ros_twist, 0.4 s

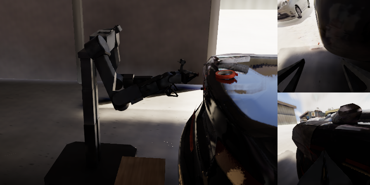R 714 -199 1034, 90 43 1, 43 -90 1, 1. L 611 269 748, 85 8 -52, 2 -99 -13, 99. Base. Camera 601 -2054 1590, -11 93 -34, 99 12 0

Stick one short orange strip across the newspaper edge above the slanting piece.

right_twist: {linear: {x: -0.004, y: 0.115, z: -0.027}, angular: {x: -0.02, y: -0.01, z: 0.40}}
right_gripper: {position: 0.000}
left_twist: {linear: {x: 0.000, y: 0.000, z: 0.000}, angular: {x: 0.00, y: 0.00, z: 0.00}}
left_gripper: {position: 0.099}
cmd_vel: {linear: {x: 0.000, y: 0.000}, angular: {z: 0.000}}
